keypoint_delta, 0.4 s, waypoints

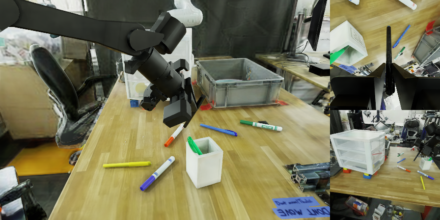R 63 231 478, 58 76 28, 7 -40 92, 10. Camera 401, -2 45 90, 100 5 0

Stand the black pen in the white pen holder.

R512467457532474482518498465
